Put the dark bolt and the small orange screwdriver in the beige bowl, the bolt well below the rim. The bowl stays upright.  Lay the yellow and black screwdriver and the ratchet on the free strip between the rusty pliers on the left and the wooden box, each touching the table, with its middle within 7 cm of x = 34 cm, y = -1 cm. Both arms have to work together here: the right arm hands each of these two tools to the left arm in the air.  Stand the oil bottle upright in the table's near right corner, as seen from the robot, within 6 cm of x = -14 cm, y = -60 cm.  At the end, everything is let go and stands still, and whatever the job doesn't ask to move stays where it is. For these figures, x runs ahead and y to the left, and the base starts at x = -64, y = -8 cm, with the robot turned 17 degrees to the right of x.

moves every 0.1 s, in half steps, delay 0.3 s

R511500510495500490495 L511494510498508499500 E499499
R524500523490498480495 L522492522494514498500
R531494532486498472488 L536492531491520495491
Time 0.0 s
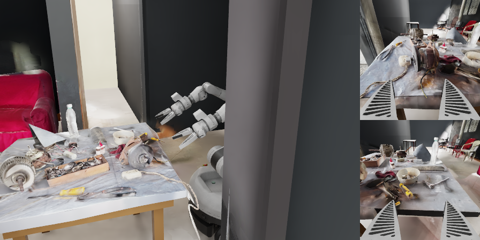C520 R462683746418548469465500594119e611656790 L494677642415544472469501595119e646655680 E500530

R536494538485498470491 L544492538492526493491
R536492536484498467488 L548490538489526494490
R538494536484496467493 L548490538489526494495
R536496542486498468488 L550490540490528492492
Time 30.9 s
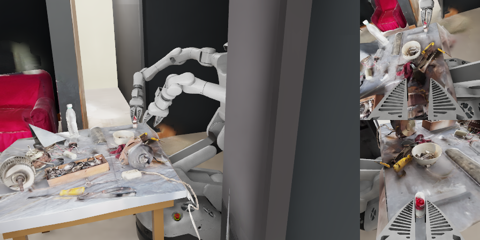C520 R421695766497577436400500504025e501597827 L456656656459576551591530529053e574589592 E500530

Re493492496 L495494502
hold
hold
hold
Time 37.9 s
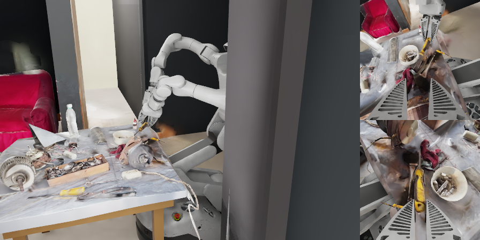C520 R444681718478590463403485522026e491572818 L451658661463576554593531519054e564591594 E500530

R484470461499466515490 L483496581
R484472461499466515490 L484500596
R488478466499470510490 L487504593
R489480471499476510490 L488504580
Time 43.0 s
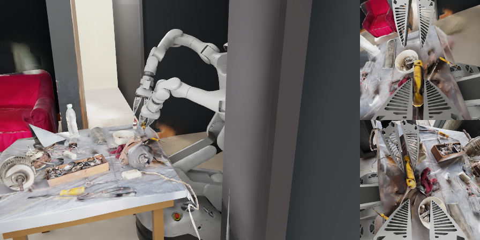C520 R435661703476585454404472498046e489566814 L447664676460575553591531526024e558594596 E500530

R457538473499534491495 L547474400506460496490e604460499
R455534470497534490495 L531482396504460495490e586464508
R454532467496536492495 L517508400507460492490
R455532466496536492500 L497506398506460494490
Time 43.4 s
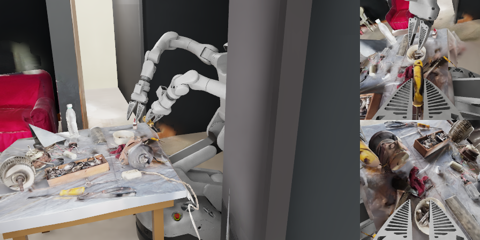C520 R426666697470586459405478524043e482570803 L456652659446571545581529551024e580585592 E500530

R455530464496536492500 L471506391506458496490
R453530463496536492500 L454508392506460496490
R455530464496534492495e481542437 L446508399508462496490e468548494
R457532464496534492495e486548436 L440504402509462499490e460558493
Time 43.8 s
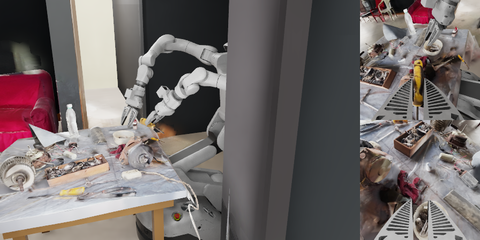C520 R416672691465587465414485549037e476574792 L457650639437571532564524573024e590581593 E500530

R468548476497536490500 L447526408510462495490
R473552480496536492500 L447522408510462495490
R480556485496536492500 L440508408509462499490
R489562490494536492500 L439504405509462499490
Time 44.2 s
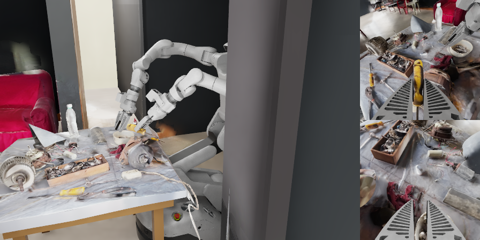C520 R406678683462588473431492572032e473582778 L444651615431570515538518591024e584588592 E500530

R492558491496532492500 L440506408510464497490
R492554493496530492500 L438504409509464499490
R488552492497518497500 L438512414508462501490
R484556492 L443524424509462499490e433504517
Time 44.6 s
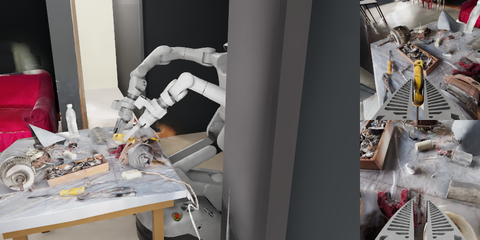C520 R403687681461589479449497586032e473589771 L433653597429571501515513598024e574595592 E500530

R491536495 L450550443511464498490e436508521
R498516499 L449550445508462501490
R500504500 L456580468508462501490
L460602487511464499490
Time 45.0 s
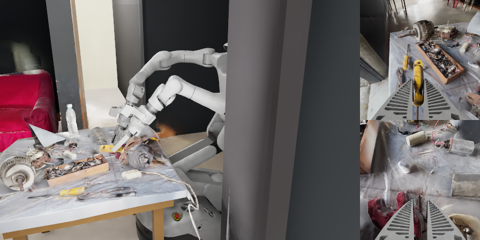C520 R401697680461590482458500591032e473596765 L423659579432572486488508599024e560599596 E500530

R499504502 L472610497509470499490
R499504502 L480596497506476500490
L487584500504488499490
L495578503
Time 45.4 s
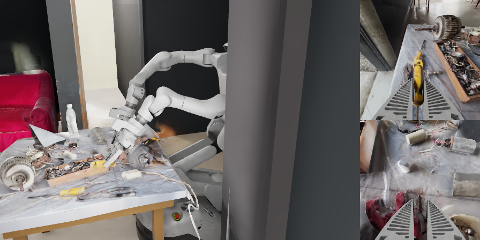C520 R401697680461590482458500591032e474597765 L415674570438573472462503592024e549606602 E500530

L497544501
L500516500
hold
hold
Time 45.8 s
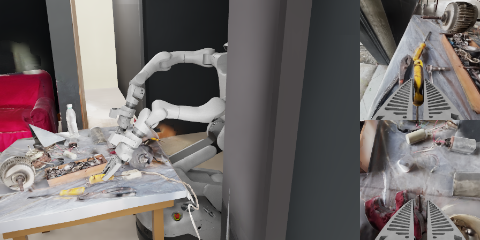C520 R401698680461590482458500591032e474597765 L412690570440574469455501589024e544611606 E500530

hold
R498504499500496500492 L500504500
R494508498502494501492 L501510503
R496512501 L502514501
R501508498501496498500 L502510501
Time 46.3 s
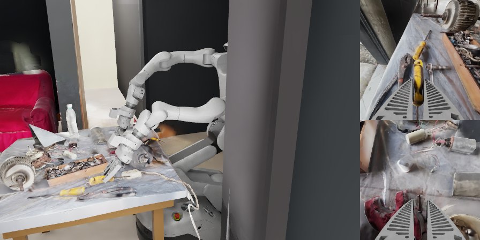C520 R400698680460590481458500591030e474597765 L412691570440574469455500589024e544612607 E500530

R500508500 L502508501
R496510499 L501510503
R496512499 L499514502
R500508500 L499510502
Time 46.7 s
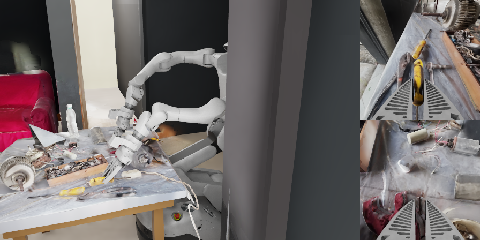C520 R399699679461590480455500589024e474598763 L412693570440574469455500589024e544613607 E500530

R502508501 L502508501
R502508501 L502510501
R502510501 L502512501
R502508501 L500510500
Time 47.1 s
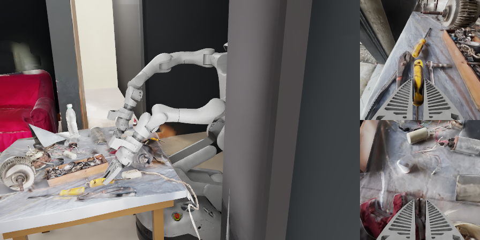C520 R398701679461590480455500589024e474599762 L412695570440574469455501589024e544613607 E500530

R504508501 L500506500
R504508501
R500500500
hold
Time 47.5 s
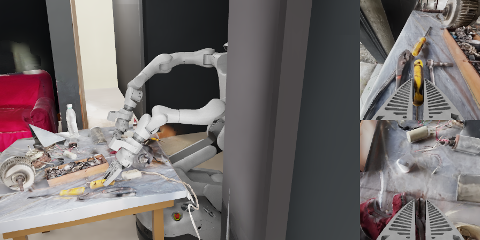C520 R398702679461590480455500589024e475599761 L413697570440574469455501589024e544614607 E500530

hold
hold
hold
L500500500500500500514
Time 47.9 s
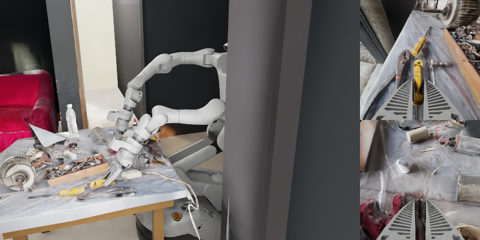C520 R398702679461590480455500589024e475600761 L413696570440574469455501589024e544614608 E500530

R500502500 L500500500500500500512
R500502500500500500476 L500500500500500500511
R500502500500500500476
R500502500500500500489
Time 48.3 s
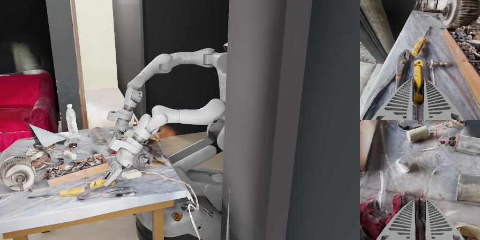C520 R398702679461590481455500589024e475600761 L413696570440574469455501589028e544614608 E500530

R500502500500500500489
R500502500500500500489
hold
hold
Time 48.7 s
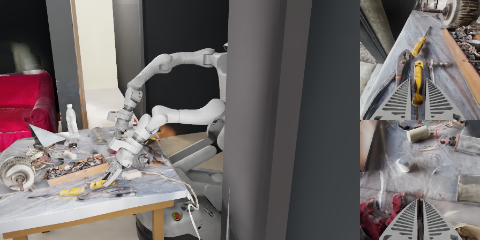C520 R398702679461590481455500589011e475599761 L413696570440574469455501589034e544614608 E500530

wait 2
R500468500 L504482501
R500436500 L508462503
R497400501501498498490 L515450505
R497386503502494494490 L522444510
R505410540504494493490 L531442515
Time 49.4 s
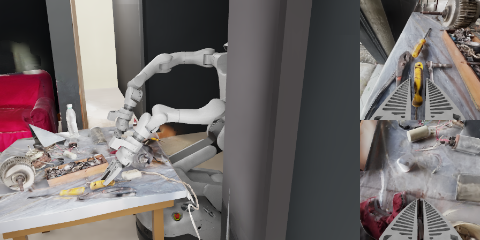C520 R399700679462590481454499589011e474598761 L412693570440573469455500589034e545613607 E500530

R515440575505492491490e493468559 L538444519
R523470601505492491490e495482583 L544452521
R523488613505494491490 L545458522
R518514595505494491490 L542466520
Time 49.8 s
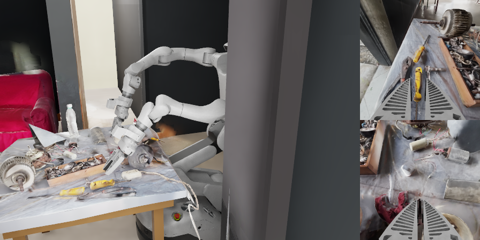C520 R401683684467593482451499587011e473588765 L416680572439573469454500589034e549613604 E500530

R514536577505494491490 L536472519
R510552539504496493490 L521488512e518484485
R506562513502498494490 L509502503e512474483
R503550499 L503494486
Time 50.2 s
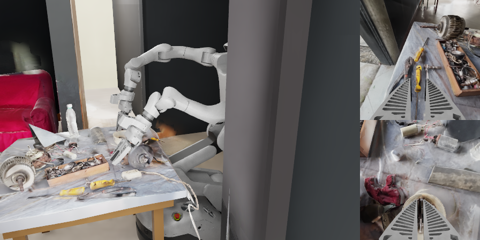C520 R405683703474595484446499584011e473587779 L424670576440573469454500589034e555615602 E500530

R502538501 L498492493
R499526497
R499522497e501522496 Le505478491
R497512497e501518496 Le505478491
